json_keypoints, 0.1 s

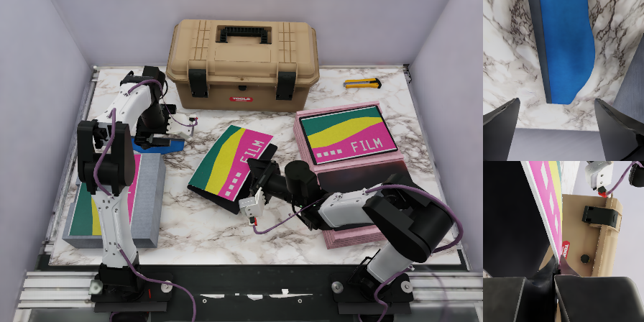R 302 0 120, 49 82 -29, 17 24 96, 2. L 440 305 59, 7 -1 -100, -100 6 -8, 81. Camera -156 25 960, 49 0 -87, 0 -100 0
{"right": {"points": [243.7, -99.1, 155.1, 300.4, -2.8, 110.1, 304.0, 2.4, 130.9]}, "left": {"points": [430.9, 305.9, 178.7, 389.6, 308.4, 55.2, 490.1, 302.0, 62.8]}}

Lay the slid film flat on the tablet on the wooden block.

{"right": {"points": [243.1, -101.5, 141.9, 298.7, -4.6, 97.1, 301.8, 0.4, 116.2]}, "left": {"points": [428.6, 300.1, 159.9, 385.8, 302.8, 36.7, 487.5, 295.6, 43.6]}}
